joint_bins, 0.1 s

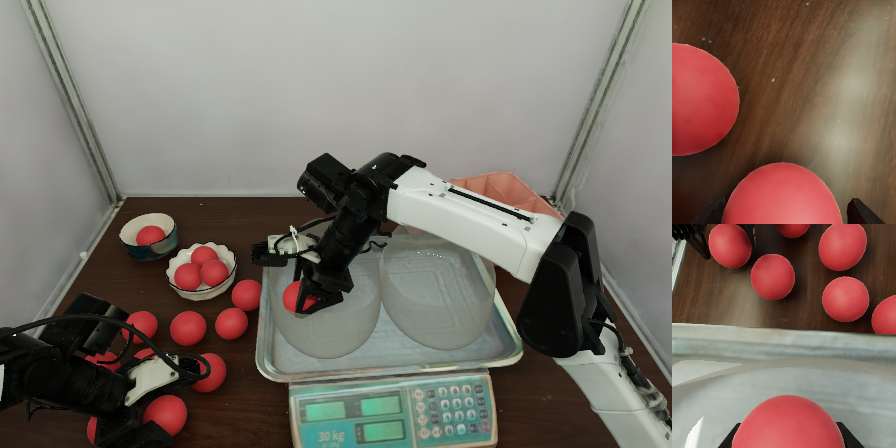R joints 51 138 137 -70 -29 -42, 278 65 141, -18 53 -83, 98 17 -11, 49. L joints -23 56 22 -36 23 46, 146 264 31, 13 -49 -86, -96 -29 2, 71. Camera -162 14 657, 77 -1 -64, -1 -100 0

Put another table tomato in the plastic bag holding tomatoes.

128 127 127 129 128 128 126 127 128 128 128 127 127 176
